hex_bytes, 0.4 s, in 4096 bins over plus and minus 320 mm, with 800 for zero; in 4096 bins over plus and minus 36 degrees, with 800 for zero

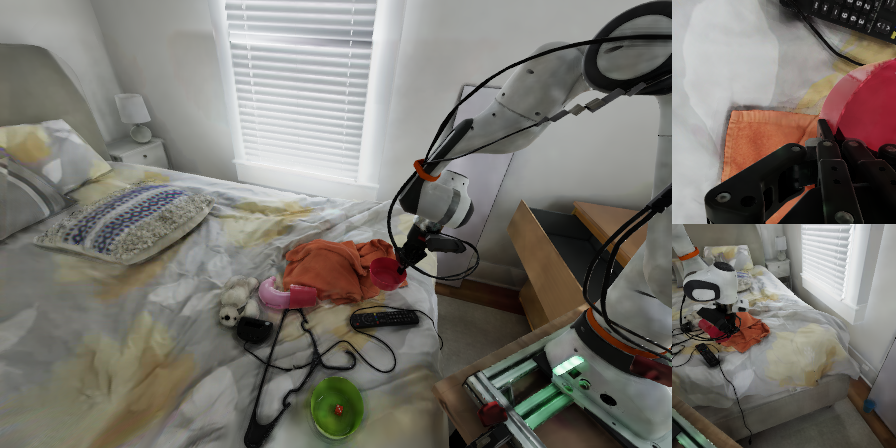R 243 606 649, -30 95 -12, -87 -32 -37, 2. Camera 691, 3 56 83, 100 -5 0

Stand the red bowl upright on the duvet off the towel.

7F77F17FA7FE7FE809FED
